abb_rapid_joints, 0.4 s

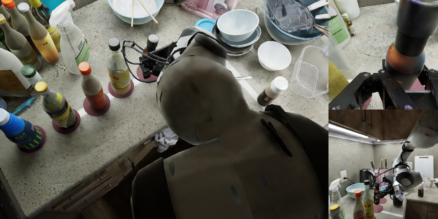R joints 43 25 -32 -126 138 142 46, 646 181 107, 71 50 -50, 51 -85 -12, 44. Camera 156 201 853, 37 -8 -92, -4 -100 7
MoveAbsJ [43.4,25.0,-31.9,-125.5,137.8,141.5,45.7], vmax, fine, tool0;
g_MoveTo 44.4;

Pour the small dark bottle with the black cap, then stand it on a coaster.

MoveAbsJ [45.8,31.5,-32.3,-121.7,148.5,145.4,36.0], vmax, fine, tool0;
g_MoveTo 4.3;
